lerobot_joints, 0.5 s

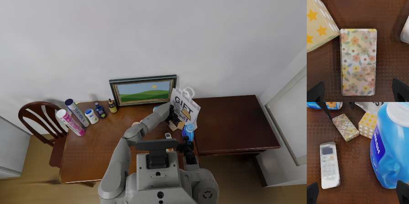R joints 38 -4 -3 137 -6 -47 0, 359 -239 177, 78 1 -63, 0 -100 -2, 89. L joints 57 -3 -77 -42 -21 -14 78, 603 -187 72, -22 -14 -97, -55 84 0, 77. Camera -86 16 1476, 55 -3 -83, -8 -100 -2
{"right_j1.pos": 38.4, "right_j2.pos": -3.6, "right_j3.pos": -2.9, "right_j4.pos": 136.9, "right_j5.pos": -6.2, "right_j6.pos": -47.5, "right_j7.pos": -0.4, "right_grip.pos": 99, "left_j1.pos": 57.3, "left_j2.pos": -3.1, "left_j3.pos": -76.7, "left_j4.pos": -42.1, "left_j5.pos": -21.1, "left_j6.pos": -13.9, "left_j7.pos": 78.1, "left_grip.pos": 85}

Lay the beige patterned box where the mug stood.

{"right_j1.pos": 38.4, "right_j2.pos": -3.6, "right_j3.pos": -2.9, "right_j4.pos": 136.9, "right_j5.pos": -6.2, "right_j6.pos": -47.5, "right_j7.pos": -0.4, "right_grip.pos": 99, "left_j1.pos": 57.4, "left_j2.pos": -3.0, "left_j3.pos": -76.7, "left_j4.pos": -41.9, "left_j5.pos": -21.1, "left_j6.pos": -14.0, "left_j7.pos": 78.0, "left_grip.pos": 87}
